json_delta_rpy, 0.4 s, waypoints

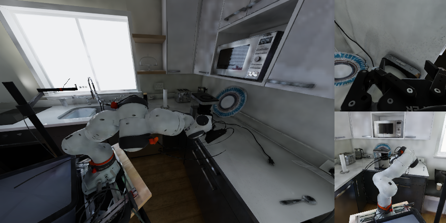R 725 -354 89, 70 8 -71, -65 47 -60, 87. Camera 14 -583 619, 61 65 -45, 73 -69 0

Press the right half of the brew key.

{"arm": {"position": {"x": 1.8, "y": 1.7, "z": -0.6}, "rotation": {"roll": 0.3, "pitch": 0.0, "yaw": -0.3}}}
